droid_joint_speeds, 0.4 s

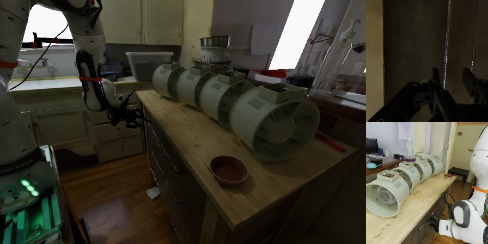R joints 7 28 24 -140 -113 121 59, 505 145 -102, 73 -40 -55, -56 12 -82, 38. Camera 141 -597 321, 60 66 -45, 75 -66 3

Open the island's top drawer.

[-0.01, 0.06, -0.03, 0.06, -0.05, 0.01, 0.00, 0.58]
